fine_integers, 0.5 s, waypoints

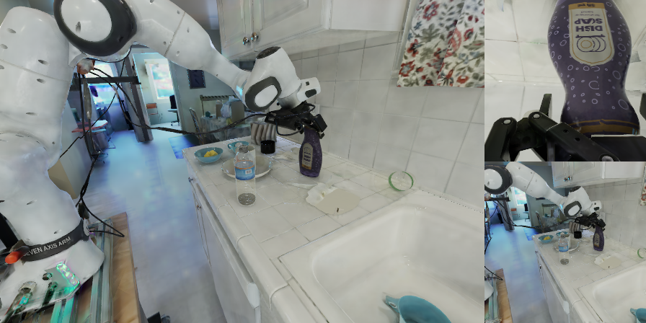R 810 -111 163, 60 -1 -80, 1 100 0, 88. Camera 217 -602 376, 46 80 -38, 85 -52 -7
80972,-11075,16302,58,24960,-53,8800

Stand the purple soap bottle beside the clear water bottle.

80815,-11048,16391,62,24972,-51,8400
